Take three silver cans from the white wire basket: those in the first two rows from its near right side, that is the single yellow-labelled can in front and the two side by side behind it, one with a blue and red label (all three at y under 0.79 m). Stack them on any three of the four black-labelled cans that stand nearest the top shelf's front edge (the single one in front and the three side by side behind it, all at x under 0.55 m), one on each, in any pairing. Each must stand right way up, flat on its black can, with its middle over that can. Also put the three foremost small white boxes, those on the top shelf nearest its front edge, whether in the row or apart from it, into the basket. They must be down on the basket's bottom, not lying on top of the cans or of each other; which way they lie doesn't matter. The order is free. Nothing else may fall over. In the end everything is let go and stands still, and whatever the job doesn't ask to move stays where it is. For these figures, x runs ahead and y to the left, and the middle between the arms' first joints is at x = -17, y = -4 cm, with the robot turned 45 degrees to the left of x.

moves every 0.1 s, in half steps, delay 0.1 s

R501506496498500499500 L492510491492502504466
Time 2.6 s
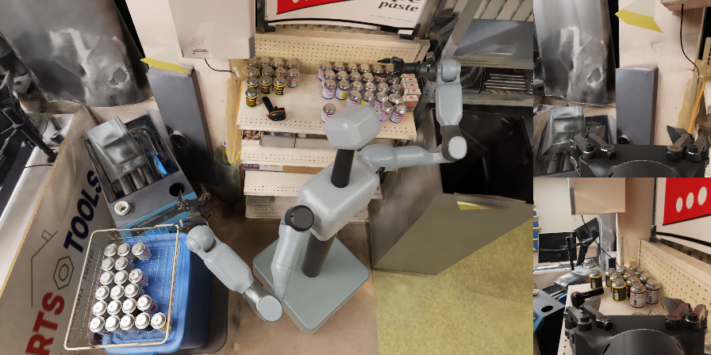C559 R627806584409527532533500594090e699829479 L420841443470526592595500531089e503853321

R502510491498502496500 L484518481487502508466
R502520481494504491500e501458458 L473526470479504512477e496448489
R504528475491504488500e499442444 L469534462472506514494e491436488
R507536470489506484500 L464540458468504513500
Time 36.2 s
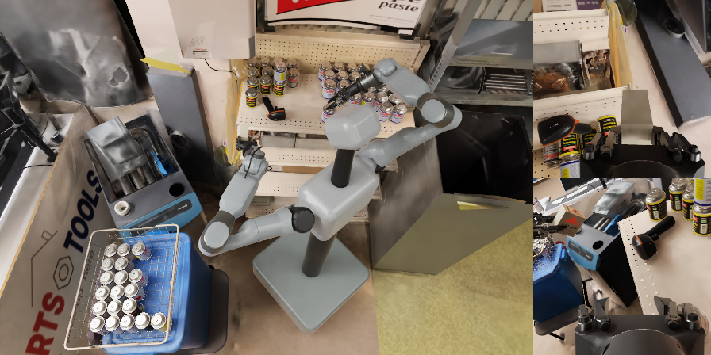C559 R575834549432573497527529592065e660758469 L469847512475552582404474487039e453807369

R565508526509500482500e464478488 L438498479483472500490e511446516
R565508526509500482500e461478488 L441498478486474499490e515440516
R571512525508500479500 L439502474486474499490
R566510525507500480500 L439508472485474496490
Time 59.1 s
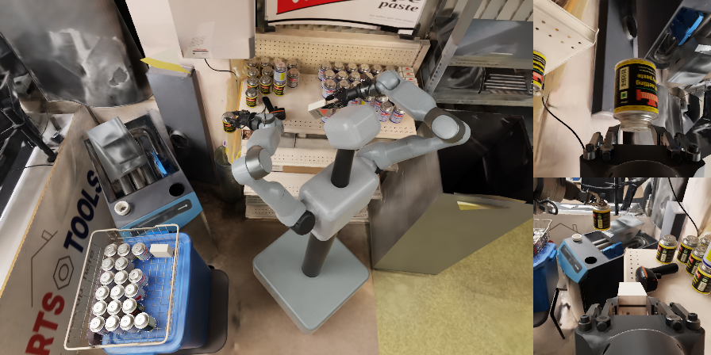C559 R565827545419558511509494599039e671766458 L456830533435544562430498428045e486756412

L535484564503524500490
L533484560503522500490e474518511
L535480564504524501490e470522513
L534482561504524498490
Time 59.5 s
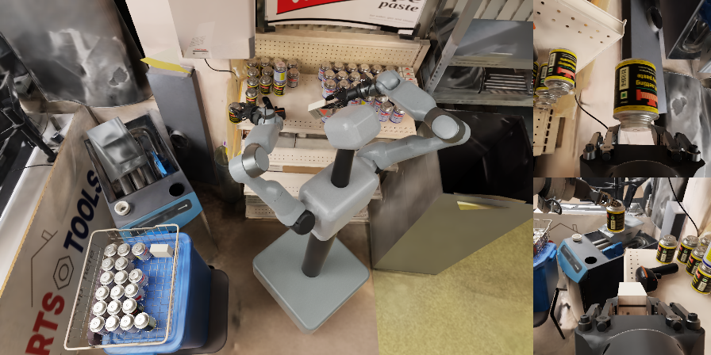C559 R565827545419558511509494599039e671766458 L463828546446542573419498442045e483759415

L534482561504524498490
L535480564504526498490
L533482560503524500490
L530480560504524501490
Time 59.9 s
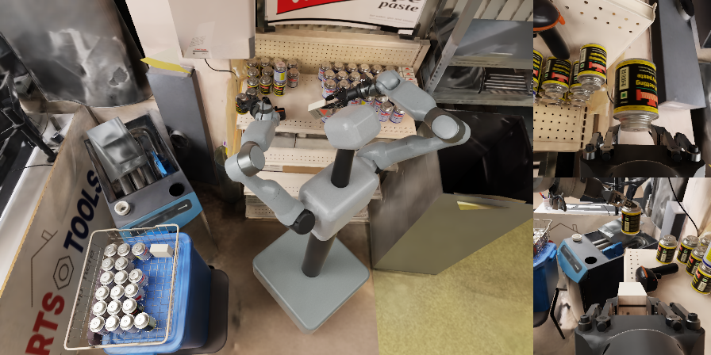C559 R565827545419558511509494599039e671766458 L471826560463541583408499460045e479762418

L535480564506526499490e473526522
L532480561504524498490e473530522
L532480561504524498490
L532478564504524498490
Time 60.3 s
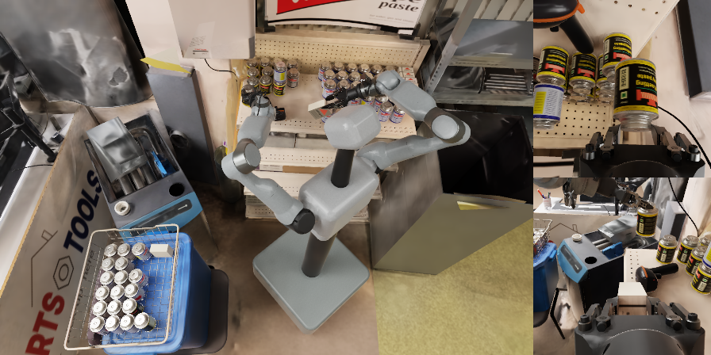C559 R565827545419558511509494599039e671766458 L478824571478540589403498476045e476766423

L532480561504524498490
L529478562504522498490
L528480563503522500490
L529480564504522501490e484536541
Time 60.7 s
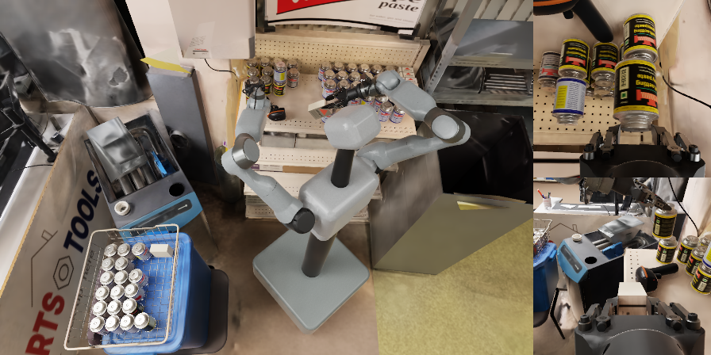C559 R565827545419558511509494599039e671766458 L487822585496540592400498497045e475771431

L527480565504520498490e484542545
L528482566504520495490
L527478565504520498490
L519486562503512500490
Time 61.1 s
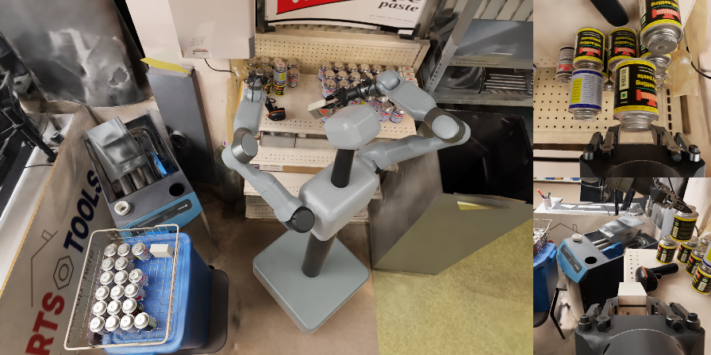C559 R565827545419558511509494599039e671766458 L493822596510539591401498511045e475777440

L510490557501506498490e506538549
L512494547e500540543
L507490540501502496490
L508488529
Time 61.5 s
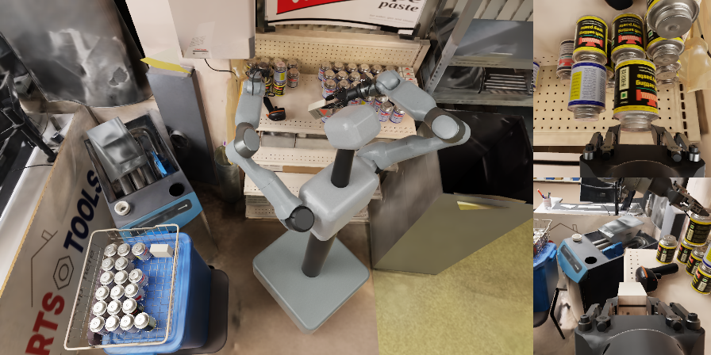C559 R565827545419558511509494599039e671766458 L496823607515541590402498517045e477783450

L505490524
L501494518502502497490e491528516
L502496517e488532513
L501494516
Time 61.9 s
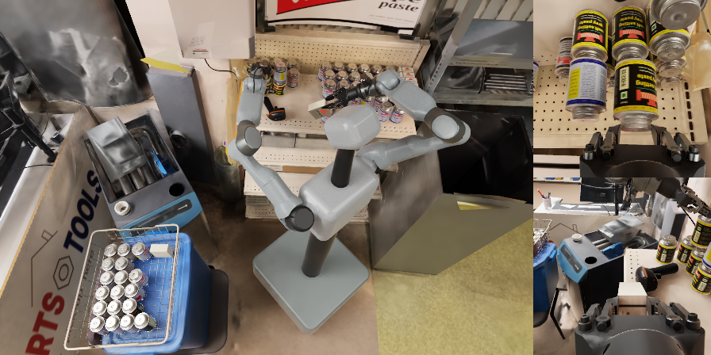C559 R565827545419558511509494599039e671766458 L497824611516541590402498519045e478787455

L500490513
L505494514
L503492510e492520507
L501494506e488524506
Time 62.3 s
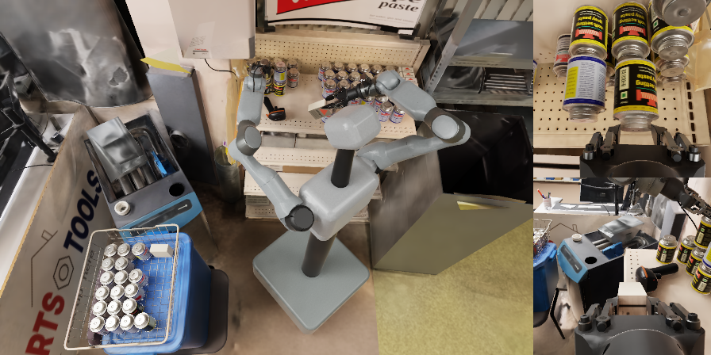C559 R565827545419558511509494599039e671766458 L498824613516541590402498519045e478789457

L498492506
L495492504
L497490500
L502490501
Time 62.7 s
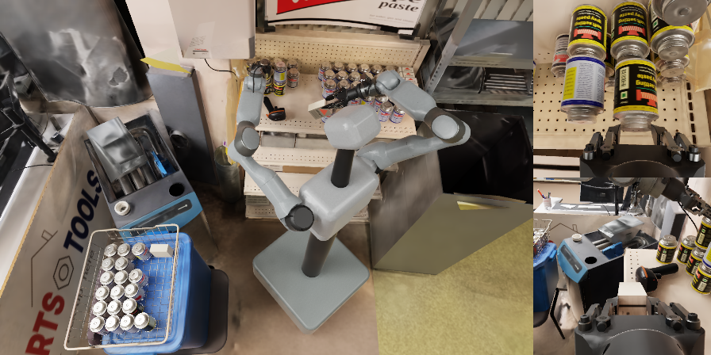C559 R565827545419558511509494599039e671766458 L497825614516540590402498518045e477792457

L502490501
L500490500
L500492500
L498494499
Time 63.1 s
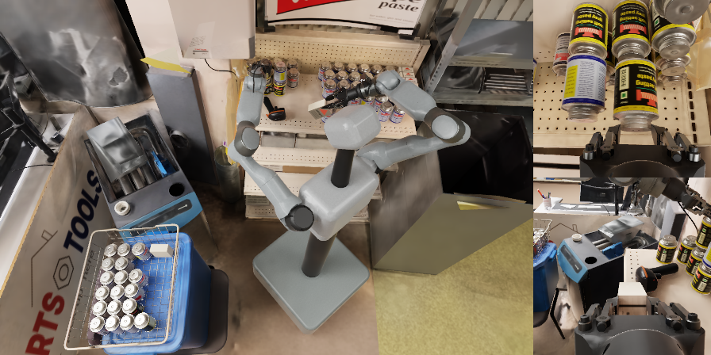C559 R565827545419558511509494599039e671766458 L498824614516540590402498518045e477792457

hold
hold
hold
hold
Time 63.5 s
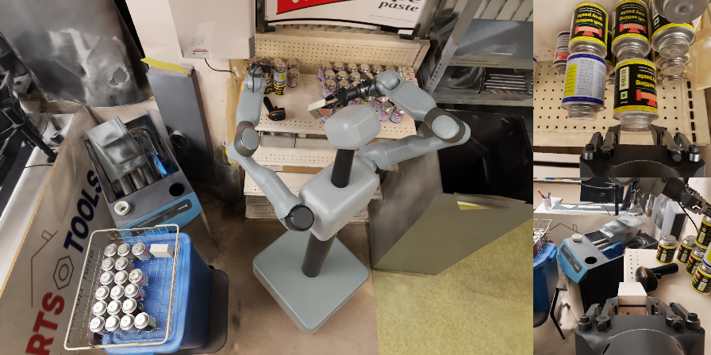C559 R565827545419558511509494599039e671766458 L498824614516540590402499518045e476792457

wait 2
L501504498
L502510497
L502514497
L502518497
L502520497e487522500
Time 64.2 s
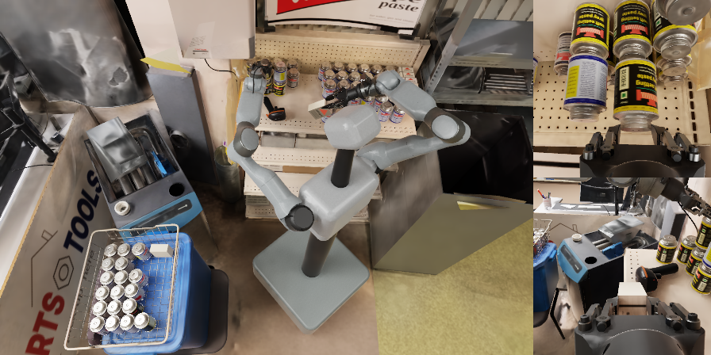C559 R565827545419558511509494599039e671766458 L498825614516539591402499518045e476793457

L501518498e486526502
L501516498
L503518500
L500516500
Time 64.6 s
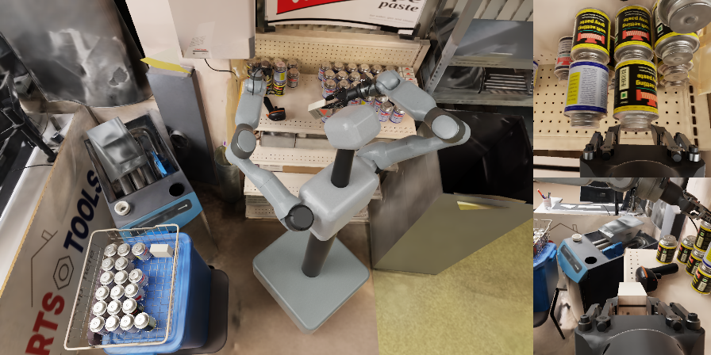C559 R565827545419558511509494599039e671766458 L499827613516539591402499518045e474796457

L500516500
L498522499e490522503
L498522499e488526503
L498522499
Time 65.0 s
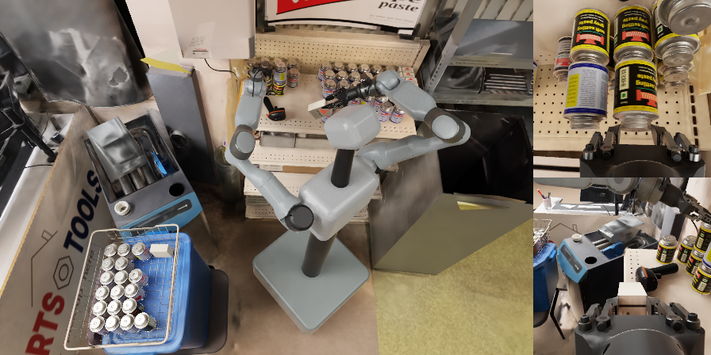C559 R565827545419558511509494599039e671766458 L499828613516538591402499518045e473797457

L500500500500500500490
hold
hold
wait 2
L500504500500500500520
